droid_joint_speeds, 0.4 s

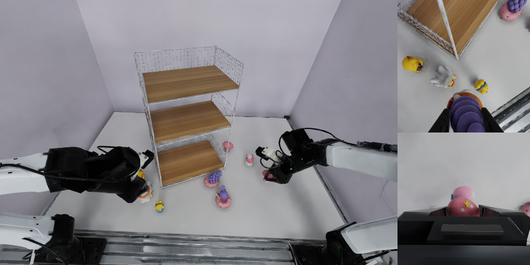R joints 21 77 44 -35 -11 -28, 261 -266 92, 28 32 -91, -77 63 -2, 39. L joints -65 58 46 -49 -16 -29, 150 197 159, 45 -29 -85, -54 -84 0, 33. Camera -162 16 672, 75 0 -66, 3 -100 2

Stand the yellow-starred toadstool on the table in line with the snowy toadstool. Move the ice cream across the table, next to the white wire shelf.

[-0.40, 0.22, 0.19, -0.03, -0.10, -0.28, 1.00, 0.03, 0.23, 0.16, 0.12, 0.18, 0.33, 1.00]
